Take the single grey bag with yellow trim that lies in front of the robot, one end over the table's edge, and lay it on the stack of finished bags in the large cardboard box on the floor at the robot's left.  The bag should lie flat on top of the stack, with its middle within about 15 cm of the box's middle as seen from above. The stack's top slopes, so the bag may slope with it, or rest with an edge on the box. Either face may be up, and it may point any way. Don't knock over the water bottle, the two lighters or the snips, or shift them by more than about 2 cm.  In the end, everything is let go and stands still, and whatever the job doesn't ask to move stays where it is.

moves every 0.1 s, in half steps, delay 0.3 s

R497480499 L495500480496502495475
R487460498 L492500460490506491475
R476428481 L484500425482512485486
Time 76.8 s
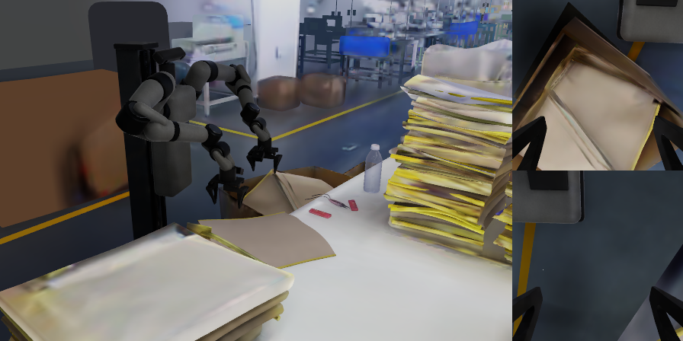C520 R472678637497600504595504469089e407589599 L506677721499600503405498530089e473588788

R469410466e429406527 L478504408478514480500
R458412443e408400541 L470504387474518475500e534536465
R454420431 L469504377470520475500e537542455
R448432419 L471496370468522471500
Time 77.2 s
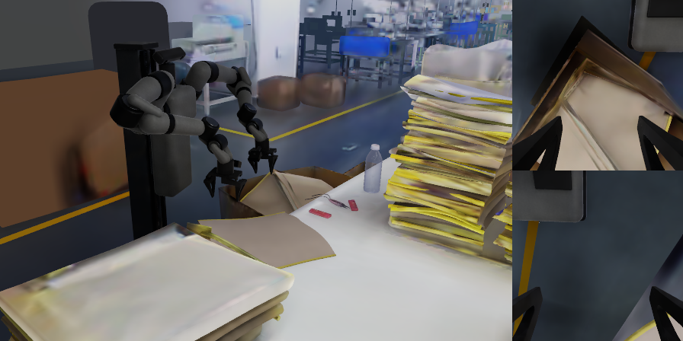C520 R470669636497600505595504470089e401583600 L505677712508600495407509535063e476591786

R440442420 L482494373466520465500
R440448415 L465506372466524470500
R443450412 L470504373463524468500
R448458419 L475500375460526465500e518560438
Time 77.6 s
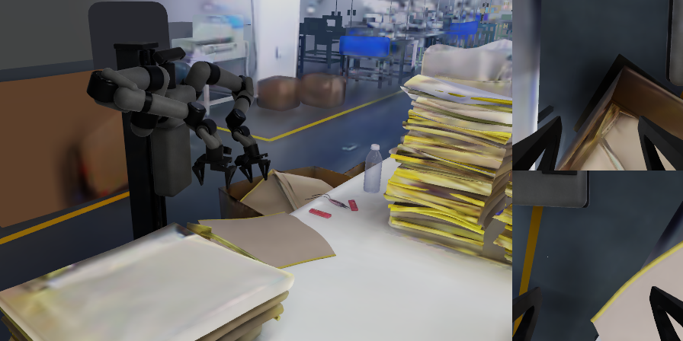C520 R462654623497600504596504471089e383567609 L499676687525593472417536543064e482601778

R450464426 L468498375458528466500e515556435
R460472442e463504528 L474496384459526464500
R465478451e471508521 L475494388459526464500
R478482469 L473500399460528465500
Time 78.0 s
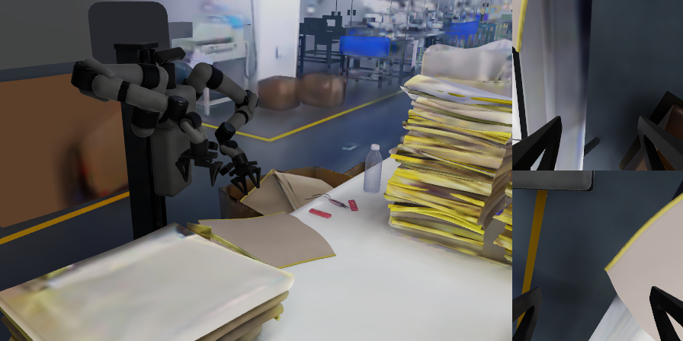C520 R452645607497600503595504471089e369562618 L493677663538575445436564543064e486614767

R488484479 L475500407460526465500
R487494488 L479498416460526465500e477572466
R491496493 L476498421460526465500e470576468
R496498501 L483502440464522470500
